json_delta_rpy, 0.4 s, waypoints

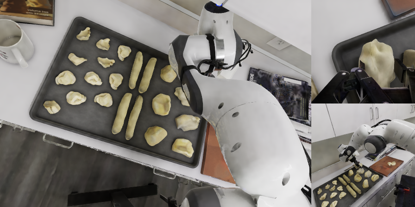R 664 -239 53, -31 -37 -88, -74 67 -1, 51. Camera 449 200 724, 19 -32 -93, -7 -95 32

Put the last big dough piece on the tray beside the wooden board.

{"arm": {"position": {"x": 4.9, "y": 1.4, "z": -24.3}, "rotation": {"roll": 2.1, "pitch": -0.3, "yaw": 2.5}, "grip": 0.12}}
